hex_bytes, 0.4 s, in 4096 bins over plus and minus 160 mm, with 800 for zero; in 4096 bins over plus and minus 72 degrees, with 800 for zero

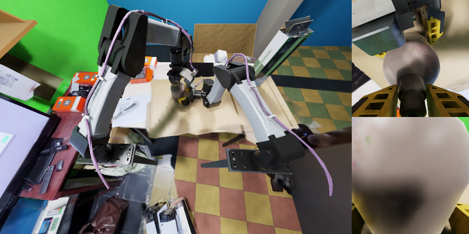R 20 595 448, -97 14 21, 21 1 98, 89. L -2 489 453, 1 100 -1, -50 -1 -87, 29. Camera 640, -2 91 42, 100 2 0

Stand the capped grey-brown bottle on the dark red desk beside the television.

8007F97FE8048087F50007FE80A8027FF801850FFF
